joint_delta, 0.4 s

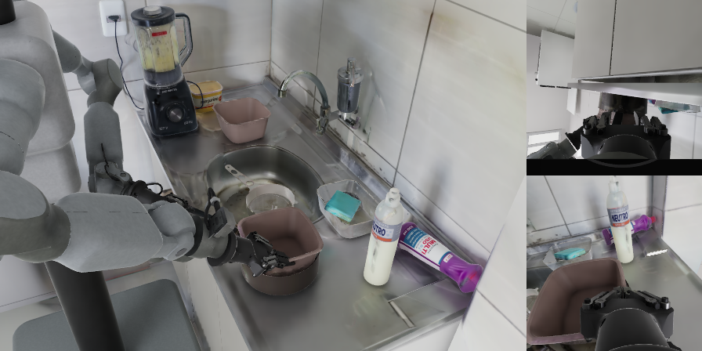R joints 3 -9 -79 123 94 13 26, 441 -406 96, 81 -1 -58, -12 -98 -14, 4. L joints 24 -58 84 -100 148 27 43, 301 -148 46, 60 -79 -10, 79 61 -9, 47. Camera 112 -1018 838, 32 74 -59, 92 -40 0

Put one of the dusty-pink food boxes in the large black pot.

R496510493492496511500496 L500500500500500500500501
